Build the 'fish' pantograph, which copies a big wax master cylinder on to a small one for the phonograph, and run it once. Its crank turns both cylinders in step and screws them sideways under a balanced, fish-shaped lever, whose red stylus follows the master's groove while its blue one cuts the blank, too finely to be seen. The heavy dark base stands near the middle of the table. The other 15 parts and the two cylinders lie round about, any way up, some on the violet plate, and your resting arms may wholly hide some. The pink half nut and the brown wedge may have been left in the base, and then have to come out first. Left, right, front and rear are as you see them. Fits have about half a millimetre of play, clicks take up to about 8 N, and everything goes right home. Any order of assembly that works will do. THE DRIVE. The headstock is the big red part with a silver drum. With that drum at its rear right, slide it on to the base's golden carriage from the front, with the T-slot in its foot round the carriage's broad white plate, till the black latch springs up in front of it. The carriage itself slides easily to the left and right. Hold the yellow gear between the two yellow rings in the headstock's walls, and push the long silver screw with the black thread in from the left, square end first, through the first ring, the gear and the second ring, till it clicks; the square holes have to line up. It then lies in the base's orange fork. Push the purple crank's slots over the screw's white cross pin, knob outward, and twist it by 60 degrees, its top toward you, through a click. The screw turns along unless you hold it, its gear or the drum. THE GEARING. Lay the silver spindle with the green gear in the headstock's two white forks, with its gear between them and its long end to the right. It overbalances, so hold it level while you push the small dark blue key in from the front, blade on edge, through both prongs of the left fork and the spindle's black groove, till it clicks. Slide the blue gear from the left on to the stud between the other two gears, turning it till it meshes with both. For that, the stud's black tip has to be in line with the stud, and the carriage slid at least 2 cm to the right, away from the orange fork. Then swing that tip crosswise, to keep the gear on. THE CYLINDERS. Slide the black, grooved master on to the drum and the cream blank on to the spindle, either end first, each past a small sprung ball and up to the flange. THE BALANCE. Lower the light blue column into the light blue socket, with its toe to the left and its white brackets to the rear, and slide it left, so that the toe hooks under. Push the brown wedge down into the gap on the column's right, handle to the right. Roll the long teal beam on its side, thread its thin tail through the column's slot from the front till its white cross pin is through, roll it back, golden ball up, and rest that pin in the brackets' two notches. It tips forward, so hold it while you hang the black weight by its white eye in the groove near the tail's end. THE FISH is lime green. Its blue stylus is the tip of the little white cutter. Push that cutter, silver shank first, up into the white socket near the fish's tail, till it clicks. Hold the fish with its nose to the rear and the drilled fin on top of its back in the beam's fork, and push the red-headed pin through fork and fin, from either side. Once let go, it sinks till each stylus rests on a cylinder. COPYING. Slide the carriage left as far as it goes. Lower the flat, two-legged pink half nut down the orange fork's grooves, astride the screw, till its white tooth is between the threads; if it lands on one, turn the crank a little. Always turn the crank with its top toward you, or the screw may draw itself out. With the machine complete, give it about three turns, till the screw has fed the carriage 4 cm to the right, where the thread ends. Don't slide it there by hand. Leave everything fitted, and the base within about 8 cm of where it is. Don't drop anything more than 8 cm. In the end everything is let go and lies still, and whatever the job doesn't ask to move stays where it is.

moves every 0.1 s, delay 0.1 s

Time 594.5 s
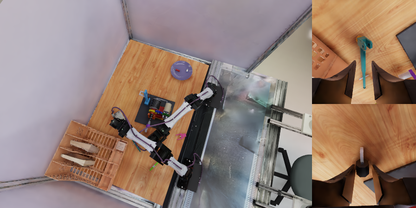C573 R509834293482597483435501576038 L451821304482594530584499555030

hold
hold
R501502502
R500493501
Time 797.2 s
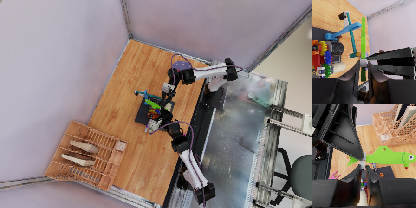C573 R512764329457514411410503544011 L509761326442526577526417549013

R499502500500500500508 L502519497494500497490
R502521502501502491500 L495503497499497500490
R503541503502503483500 L486473496508493506490
R502545503503503480500 L484464498511493507490
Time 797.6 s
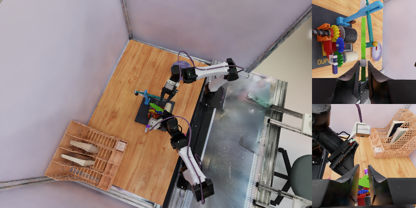C573 R511752328458505410410488542020 L514776326451545575522424561013

R502543503502503481500 L485466499510493507490
R505529508502502484500 L487470501509494506490
R507516513502502487500 L489477502507495505490
R511497521502502490500 L492483503505497503490
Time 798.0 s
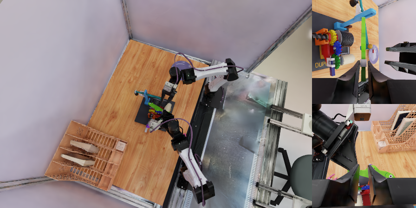C573 R512760328458510410409497542020 L512771325446539575523421557013

R514482529501502494500 L495489502504499502490
R514477522501500497500 L498494502
R515478511
R514487501500496499500 L502502501
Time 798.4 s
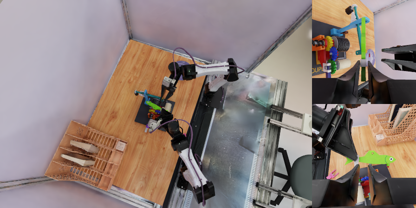C573 R513758336454514412412501547020 L510767326443533575524419554013

R512493499500496498500 L502503500
R510493499499497499500 L502503500
R508492500 L502503500
R507492500 L502503500
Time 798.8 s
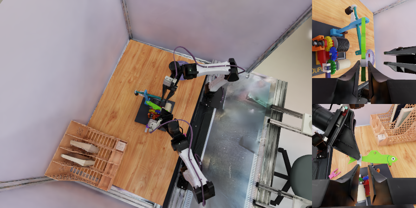C573 R514758336456514411411502545020 L510767326443533575524419554013

R505492501 L501503500
R503494501 L501503500
R501498501 L501503500
L501503500
